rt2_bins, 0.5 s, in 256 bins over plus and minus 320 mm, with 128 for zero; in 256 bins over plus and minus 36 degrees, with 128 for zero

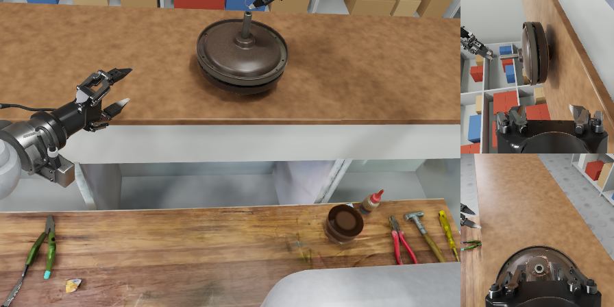R 665 55 564, 17 65 -74, 97 -26 0, 35. L 542 307 446, 77 -61 -19, -9 19 -98, 76. Camera -9 203 996, 57 -12 -81, -8 -99 10

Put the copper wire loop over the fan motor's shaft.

0 129 130 120 129 126 129 182 128 128 128 128 128 128 34
